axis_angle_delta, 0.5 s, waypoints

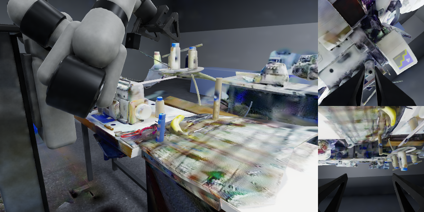R 275 -252 416, 78 2 -62, 0 100 4, 89. L 343 264 198, 84 25 -48, 14 76 64, 19. Camera -171 -732 388, 63 73 -28, 76 -65 0

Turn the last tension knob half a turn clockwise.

left position: -0.1 0.1 0.0; rotation: 0.92 0.15 -0.36 33.9; gripper: 1.3
